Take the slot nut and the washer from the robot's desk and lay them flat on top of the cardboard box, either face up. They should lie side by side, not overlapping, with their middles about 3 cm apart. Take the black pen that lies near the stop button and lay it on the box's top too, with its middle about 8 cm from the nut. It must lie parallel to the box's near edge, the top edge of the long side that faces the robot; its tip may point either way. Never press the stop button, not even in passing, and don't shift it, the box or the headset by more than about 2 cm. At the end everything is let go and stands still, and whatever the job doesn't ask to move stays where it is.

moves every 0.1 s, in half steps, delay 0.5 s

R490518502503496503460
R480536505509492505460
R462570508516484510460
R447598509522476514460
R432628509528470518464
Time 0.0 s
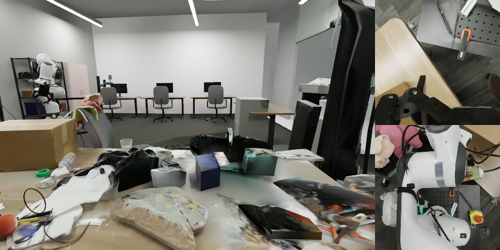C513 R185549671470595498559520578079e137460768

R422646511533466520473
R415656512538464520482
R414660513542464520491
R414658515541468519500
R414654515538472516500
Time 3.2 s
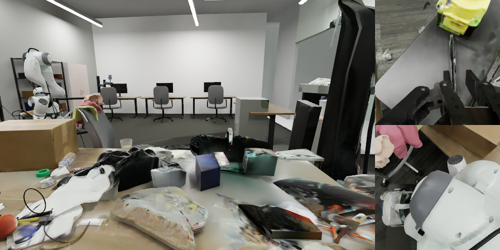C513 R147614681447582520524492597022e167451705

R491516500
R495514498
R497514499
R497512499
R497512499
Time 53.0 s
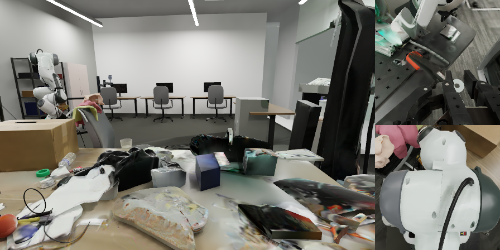C513 R225598701522566572597490480017e181452707

R444380363506526508490
R448402350507526510490
R450420342509526509490
R456448331513526509490
R466468324515526509485
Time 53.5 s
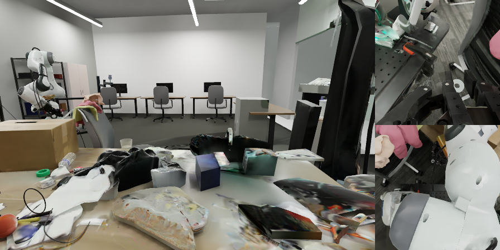C513 R219574675535567565592487464017e168448714

R477484319518526505492
R483494317520526504500
R500500500500500500500
R500500500500500500500
R502492539
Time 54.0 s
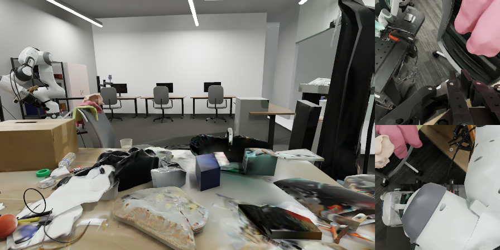C513 R212557646546569556584486448004e166449709

R499482531
R494480525
R489482520
R489486518
R489490518
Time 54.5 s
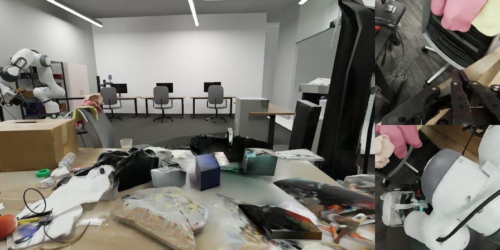C513 R212558625552567553579486440000e171456694

R488490517
R488492512
R490496507
R490500502
R493502499
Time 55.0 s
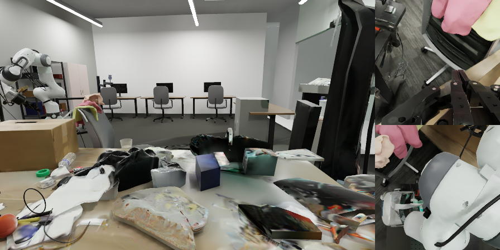C513 R213557627552567553579485441000e171454696

R497504497
R498502496
hold
hold
R501502497
